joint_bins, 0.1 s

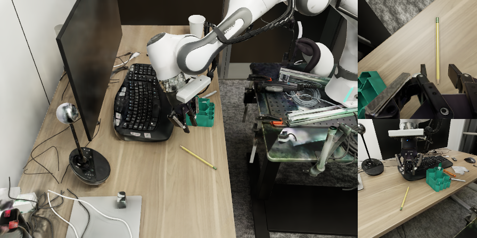R joints 12 53 9 -72 11 109 49, 621 288 116, -35 23 -91, 58 81 -2, 41. Camera 598 1151 1016, 5 -71 -71, -100 -7 0

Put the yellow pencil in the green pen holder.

129 131 128 128 128 132 128 116
